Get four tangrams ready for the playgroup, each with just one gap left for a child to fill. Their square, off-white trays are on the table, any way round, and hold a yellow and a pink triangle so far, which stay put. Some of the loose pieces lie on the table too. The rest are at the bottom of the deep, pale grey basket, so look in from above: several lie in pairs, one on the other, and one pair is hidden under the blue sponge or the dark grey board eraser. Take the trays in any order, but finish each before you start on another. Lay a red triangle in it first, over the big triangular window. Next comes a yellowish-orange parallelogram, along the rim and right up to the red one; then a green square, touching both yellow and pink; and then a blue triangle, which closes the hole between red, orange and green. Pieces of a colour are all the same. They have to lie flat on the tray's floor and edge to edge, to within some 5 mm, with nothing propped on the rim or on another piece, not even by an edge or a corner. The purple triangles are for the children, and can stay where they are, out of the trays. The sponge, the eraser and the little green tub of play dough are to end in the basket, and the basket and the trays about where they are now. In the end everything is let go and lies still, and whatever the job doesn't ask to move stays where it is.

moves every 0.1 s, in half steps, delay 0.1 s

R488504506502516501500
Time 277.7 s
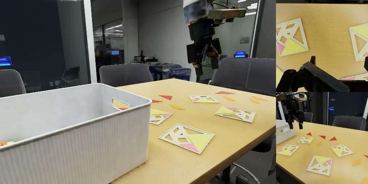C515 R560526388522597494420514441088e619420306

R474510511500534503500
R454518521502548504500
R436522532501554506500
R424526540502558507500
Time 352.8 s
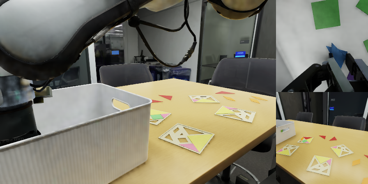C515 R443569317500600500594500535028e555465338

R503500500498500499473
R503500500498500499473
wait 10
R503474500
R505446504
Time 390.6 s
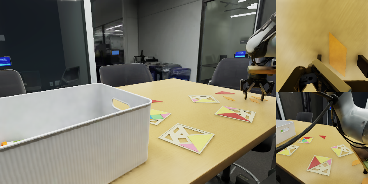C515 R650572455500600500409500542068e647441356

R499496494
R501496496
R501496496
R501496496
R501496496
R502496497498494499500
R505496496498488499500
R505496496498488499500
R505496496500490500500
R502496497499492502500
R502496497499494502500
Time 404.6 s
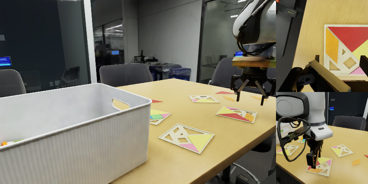C515 R608558403500600499424501565075e608422309

hold
hold
hold
hold
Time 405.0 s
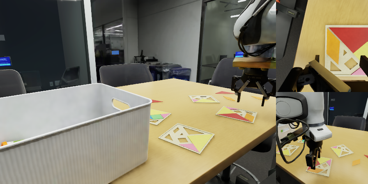C515 R608558402500600500424501565075e608422308

hold
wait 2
R478484493500492500500
R456470485500484500500
R437456474500480500500
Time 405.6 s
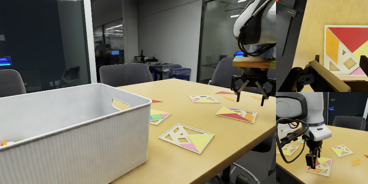C515 R607558402500600500423500563075e608422307

R427446464498480499500
R425442460497482498500
R447456470497488498500
R446460469497488498500
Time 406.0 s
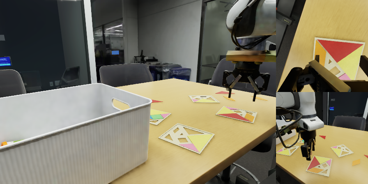C515 R596552399500600501417499555075e606423298

R440462470497488498500
R427460464496484499500
R441468472496488499500
R435466473497488498500
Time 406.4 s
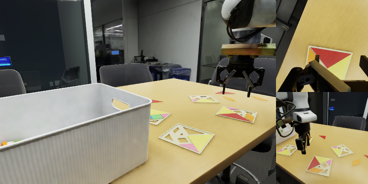C515 R587547394499600501413499549075e605424290

R432466471497488498500
R419462468494486498500
R435470473494490498500
R432470474495492496500
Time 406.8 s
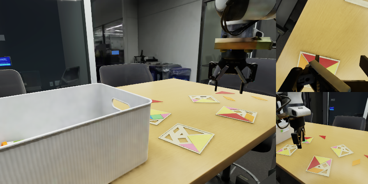C515 R578542390499600502409499542075e606425285

R427470470495492496500
R415468466495490496500
R432474474497494498500
R431474472497494498500
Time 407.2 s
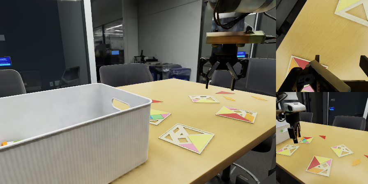C515 R569539387499600501407499535075e607426282

R427474470495494496500
R415472466495492496500
R431478472495494496500
R427480470495494496500
